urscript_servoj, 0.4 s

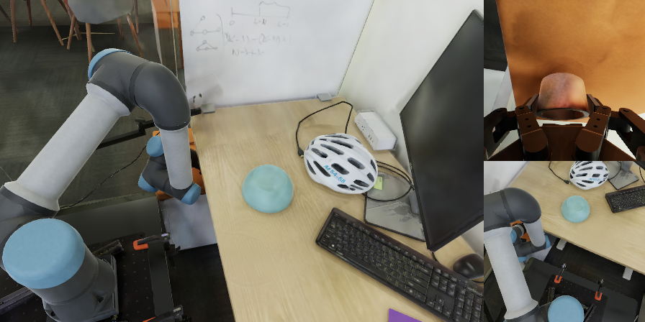R joints -137 -23 112 -219 -111 203, 455 -427 -170, 14 -68 -72, 98 20 0, 59. Camera -326 -231 740, 62 -28 -73, -32 -94 8
servoj([-2.3960, -0.3991, 1.9543, -3.8138, -1.9364, 3.5475])
rq_move(77)

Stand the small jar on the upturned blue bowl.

servoj([-2.3647, -0.5492, 2.1242, -3.7239, -2.0391, 3.7573])
rq_move(196)
